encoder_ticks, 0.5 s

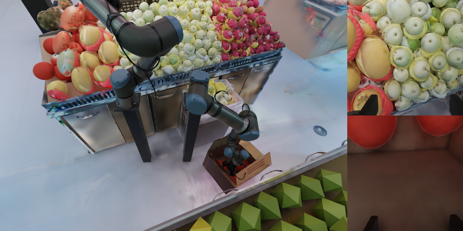R joints -191 -212 -58 -19 76 -39, -267 -572 324, -19 32 -93, -86 -50 0, 87. L joints -45 -53 -110 -86 72 41, 367 296 1469, 47 1 -88, 1 -100 0, 88. Camera -745 -70 1891, 59 -1 -80, -1 -100 0
-124,-360,1387,1836,2907,1607,87,1535,1441,798,1064,2871,2510,88

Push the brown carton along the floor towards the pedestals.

-138,-375,1411,1832,2891,1566,88,1535,1441,798,1064,2871,2510,88
